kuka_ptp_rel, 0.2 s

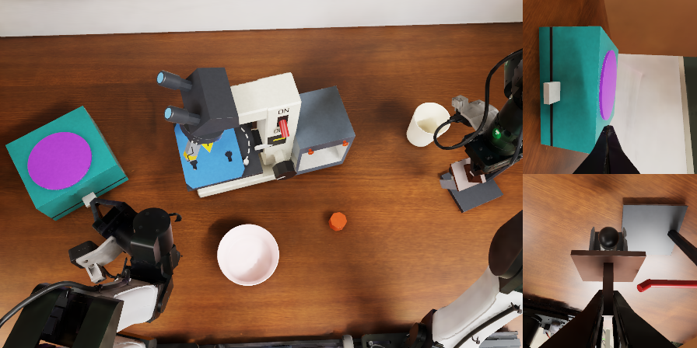R joints -19 110 99 -88 5 -38, 306 -369 165, -15 -3 -99, 34 -94 -2, 8. L joints -14 84 8 55 -62 -109, 279 328 119, 65 73 -20, 13 15 98, 0. Camera 24 44 888, 37 -3 -93, -4 -100 1

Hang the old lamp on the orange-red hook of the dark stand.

R: PTP_REL {A1 0.02, A2 -0.04, A3 -0.02, A4 0.17, A5 0.18, A6 0.21}
R: GRIP(0.0)
L: PTP_REL {A1 0.00, A2 0.02, A3 0.00, A4 0.00, A5 0.13, A6 0.00}
